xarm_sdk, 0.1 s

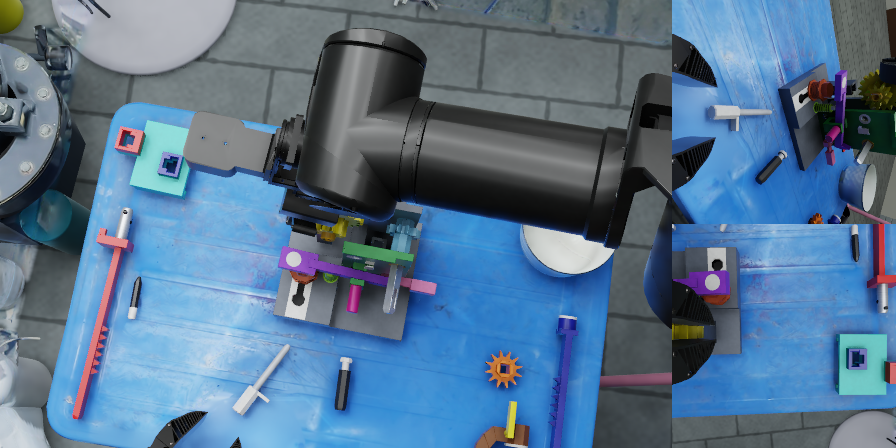R 394 40 132, 3 15 -99, 98 -19 0, 11. L 148 135 40, 68 -51 -52, -60 -80 0, 43. Camera 172 0 1089, 21 0 -98, 1 -100 0
right.set_servo_cartesian([394.4, 39.7, 132.0, -179.9, -8.9, 79.1])
right.set_gripper_position(99)
left.set_servo_cartesian([148.0, 134.9, 39.6, 179.8, -58.7, -36.5])
left.set_gripper_position(387)

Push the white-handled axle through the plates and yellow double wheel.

right.set_servo_cartesian([392.2, 27.9, 125.3, -180.0, -8.8, 79.2])
right.set_gripper_position(0)
left.set_servo_cartesian([148.0, 135.0, 39.7, 179.7, -58.7, -36.5])
left.set_gripper_position(379)
